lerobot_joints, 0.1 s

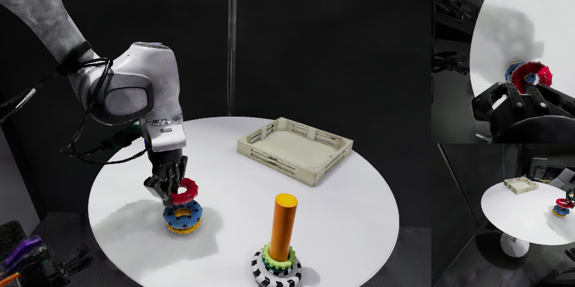R joints 20 14 -22 -143 9 155 62, 469 -34 94, -1 -2 -100, 94 33 -2, 23. Camera 187 -481 528, 61 63 -48, 72 -69 -1
{"j1.pos": 19.8, "j2.pos": 14.0, "j3.pos": -21.6, "j4.pos": -142.7, "j5.pos": 9.4, "j6.pos": 154.8, "j7.pos": 61.8, "grip.pos": 26}

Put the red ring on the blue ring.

{"j1.pos": 17.6, "j2.pos": 13.0, "j3.pos": -20.8, "j4.pos": -144.2, "j5.pos": 11.9, "j6.pos": 156.1, "j7.pos": 57.4, "grip.pos": 1}
